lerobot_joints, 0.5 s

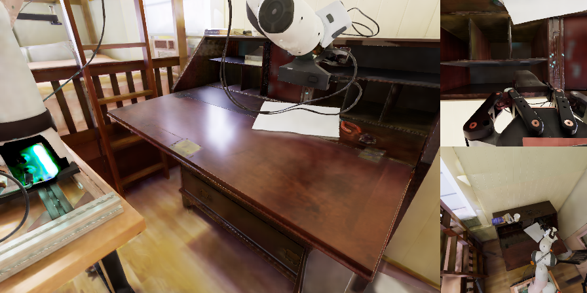R joints -11 36 -31 -100 126 132 -125, 701 -423 198, 94 -6 -32, 7 100 2, 50. Camera -34 -640 281, 65 59 -48, 67 -74 -1
{"j1.pos": -11.2, "j2.pos": 36.0, "j3.pos": -31.1, "j4.pos": -99.9, "j5.pos": 126.1, "j6.pos": 132.2, "j7.pos": -125.3, "grip.pos": 57}

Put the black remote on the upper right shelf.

{"j1.pos": -13.8, "j2.pos": 53.0, "j3.pos": -29.2, "j4.pos": -78.0, "j5.pos": 134.5, "j6.pos": 133.0, "j7.pos": -124.1, "grip.pos": 11}
